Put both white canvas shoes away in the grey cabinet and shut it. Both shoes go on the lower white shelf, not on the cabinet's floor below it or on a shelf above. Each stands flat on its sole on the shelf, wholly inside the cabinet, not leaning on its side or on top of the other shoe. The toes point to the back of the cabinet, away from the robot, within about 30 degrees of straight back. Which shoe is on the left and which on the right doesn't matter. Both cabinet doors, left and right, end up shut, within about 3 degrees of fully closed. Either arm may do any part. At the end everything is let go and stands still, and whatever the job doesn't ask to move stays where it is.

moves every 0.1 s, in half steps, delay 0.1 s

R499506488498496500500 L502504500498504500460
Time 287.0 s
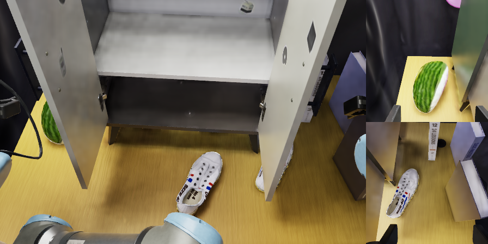C549 R603657390504588548600498495087 L394653401505554584600500495088

R497512476496492498500 L504508502498508500460
R485528447490482499500 L510516503494518500460
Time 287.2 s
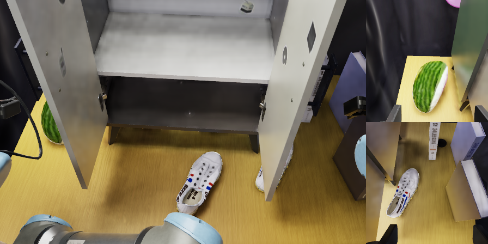C549 R603657389504588547600498496087 L394654401506555583600500493078

R474538429484474497500 L514520505494524502460
R450554407478464499500 L522528505492536502460
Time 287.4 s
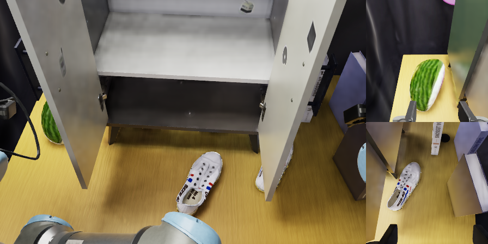C549 R602660384502590544600497502087 L395656402510556582599500488050

R432564398476458501500 L526534504492542502460
R415572393474456504500 L534540504492552500465
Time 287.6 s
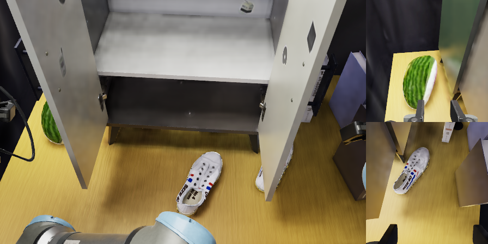C549 R597665375497593538599498513087 L397658402519558579597500477027

R409574395472458504500 L540542504494556500480
R408574399472460502500 L546540501498558498493
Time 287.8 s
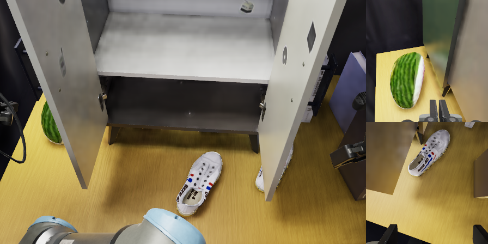C549 R590671366491595529596501527087 L400662403532560573592499461003

R410576399472460500500 L548536501500558498500
R412578405474462496500 L548534497504556496500
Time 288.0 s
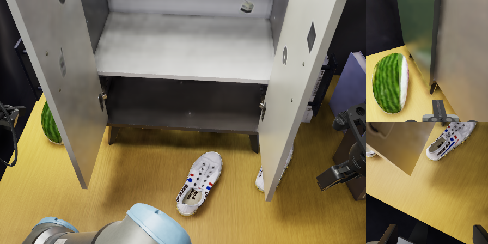C549 R581678356488597519592504539087 L404666403545560566583498445000

R412580407475464491500 L550532495506558496500
R404582430483472489500 L548526491507554492500
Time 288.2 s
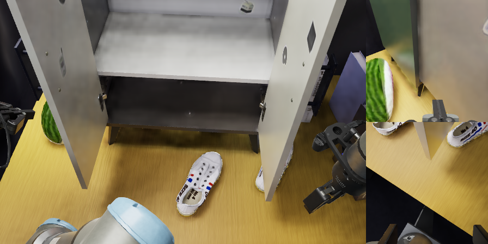C549 R573685348488599509587506549087 L409669402557559557572498431000

R395584450489480491500 L548522491507552492500
R382574499504502494500 L540516492507540492500
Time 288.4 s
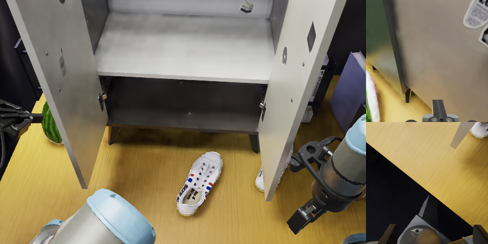C549 R562695340491600502582506557087 L414672401570555546556498417000

R374562534514518497500 L534512494508534494500
R376544574522538501500 L522506495506522494500
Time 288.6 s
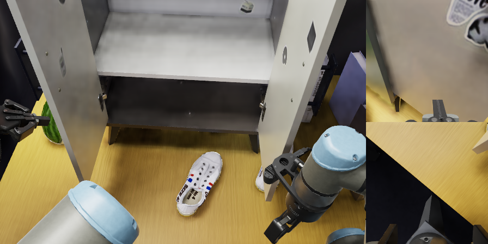C549 R553699341492600504583504556087 L417673401575553540548499412000

R385536589524546501500 L514504497506516496500
R400528602526556498500 L506502498502506498500
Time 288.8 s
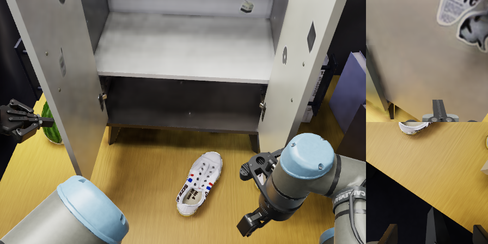C549 R542703348493599512589501545087 L419674400578551536542500409000

R408528604526560496500
R416528607528562496500
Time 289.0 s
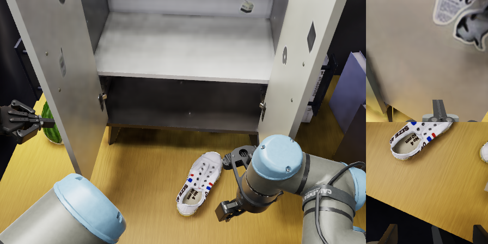C549 R531706360498597524597496524087 L420674400579550535540500408000

R420532607528562496500
R427542609530560496500
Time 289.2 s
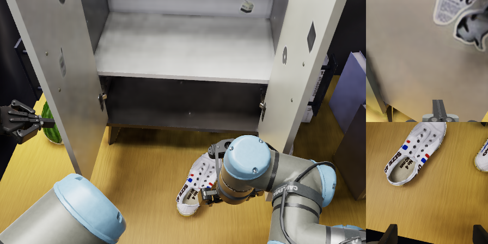C549 R525709367503595530599494509087 L420674400579550535540500408000

R431548608532560498500
R438566606532556500500
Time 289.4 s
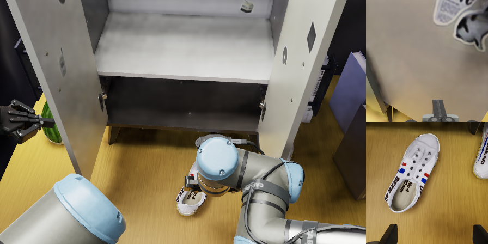C549 R519713377510592537599493489087 L420674400579550535540500408000

R442576602532554500500
R461582583526542500500
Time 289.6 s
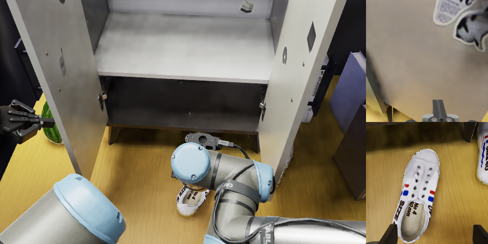C549 R513719386518588544596495471087 L420674400579550535540500408000

R474580568522532501500
R492564541512518501500
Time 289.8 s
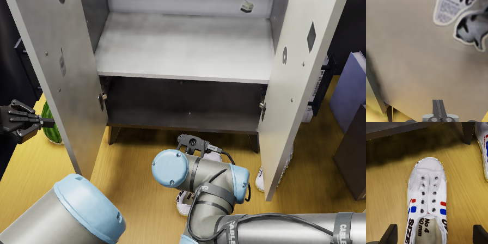C549 R509726394524584549591498459087 L420674400579550535540500408000

R499550524506510500500
R502522508
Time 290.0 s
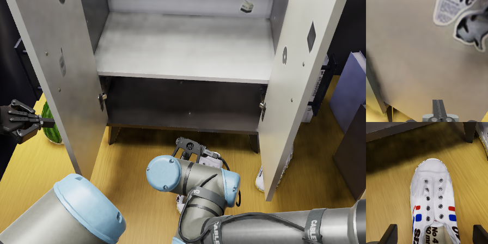C549 R508732397526582550589500454087 L420674400579550535540500408000

R502510504
hold
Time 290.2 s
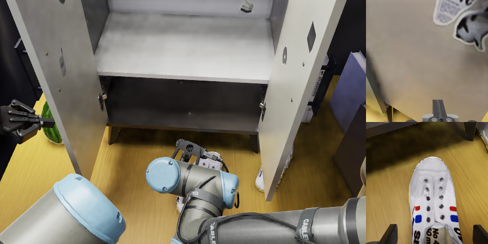C549 R508734398527582550588500453087 L420674400579550535540500408000

hold
R504512506500498500500
R507522512
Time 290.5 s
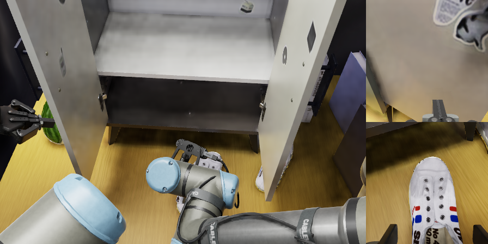C549 R509734398527582550588500453087 L420674400579550535540500408000

R511548519500496500500
R513564523
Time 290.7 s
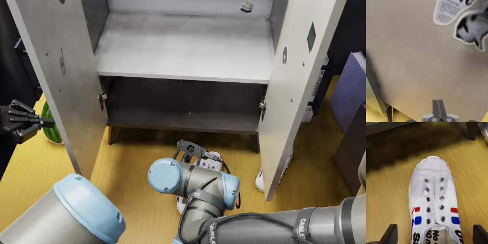C549 R509737399526582551589500454087 L420674400579550535540500408000

R515570521
R513560517
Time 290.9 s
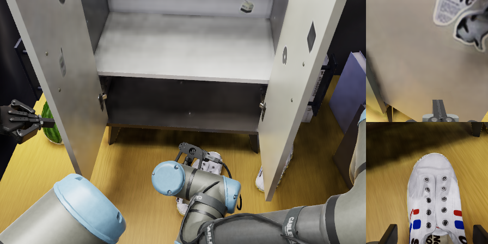C549 R510743401526582551589500455087 L420674400579550535540500408000

R509546511
R507536510
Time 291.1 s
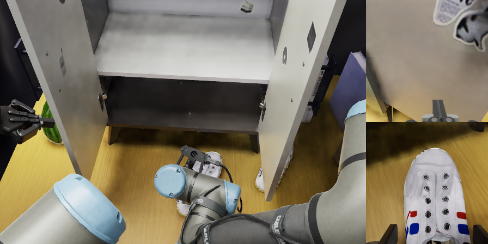C549 R511748403526582551589500455087 L420674400579550535540500408000

R504528506
R506526506
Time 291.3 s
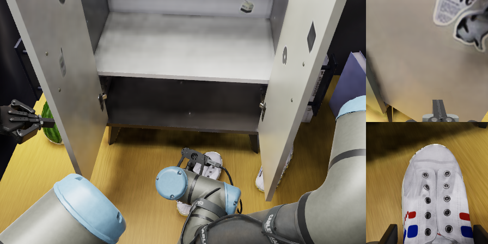C549 R512751403526582551589500455087 L420674400579550535540500408000

R504516504
R502506502
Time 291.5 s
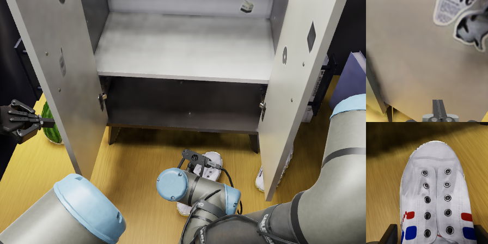C549 R512753404526582551589500455087 L420674400579550535540500408000

hold
hold
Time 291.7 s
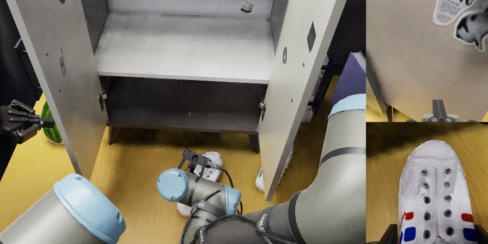C549 R512753404526582551589500455087 L420674400579550535540500408000

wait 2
R500500500500498500460
R500498500500498500460
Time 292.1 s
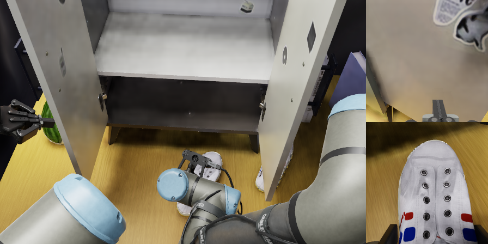C549 R512753404526582551589500455087 L420674400579550535540500408000

R500498500500498500460
R502498500500500500460
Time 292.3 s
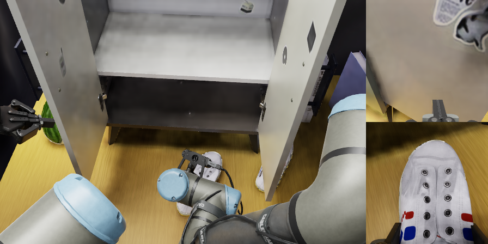C549 R512753404525582551590500455077 L420674400579550535540500408000

R502492500500500500460
R500486500500500500460
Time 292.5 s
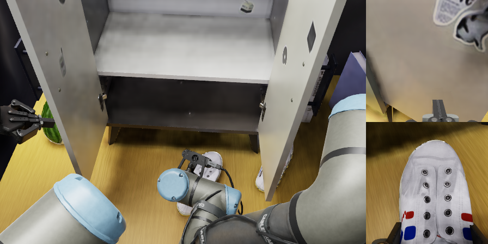C549 R512753404525582551590500455076 L420674400579550535540500408000

R500470500500500500460
R498458502
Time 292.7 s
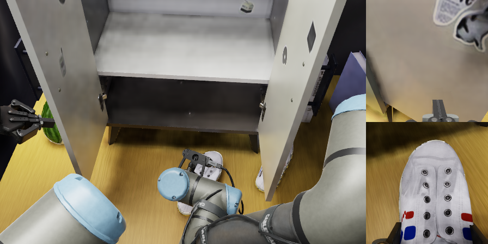C549 R513752404526582551590500455076 L420674400579550535540500408000

R498456502
R498464502
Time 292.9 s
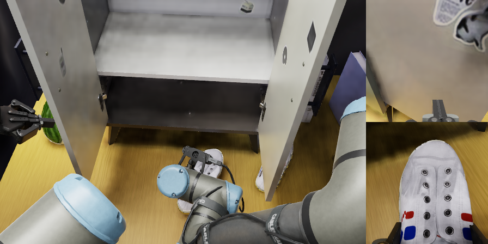C549 R512748404526582551590500455076 L420674400579550535540500408000

R498480500
R498490500
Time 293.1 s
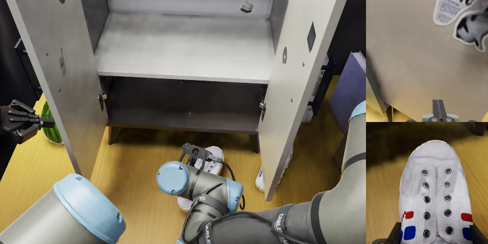C549 R512745404526582551590500455076 L420674400579550535540500408000

hold
hold
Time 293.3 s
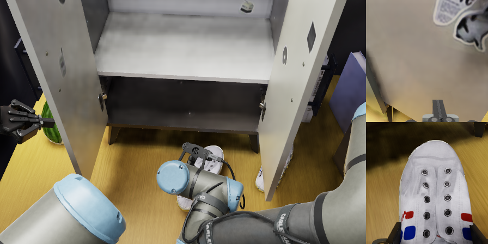C549 R512745404526582551589500455076 L420674400579550535540500408000

R496486496
R496472492
R490446471494498500490
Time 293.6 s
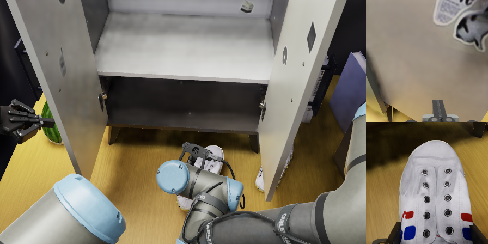C549 R512744403526582551589500455076 L420674400579550535540500408000

R489428453490494501490
R484394435486488501490
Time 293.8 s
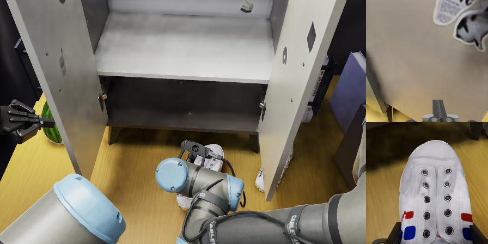C549 R512739401525583550590499456076 L420674400579550535540500408000

R486376433488484503490
R485354449494480502490
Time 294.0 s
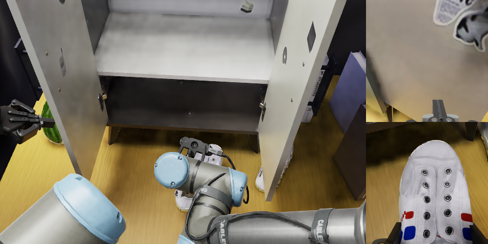C549 R511729395523585547591497460076 L420674400579550535540500408000

R488348467500476504490
R491340491508474504490
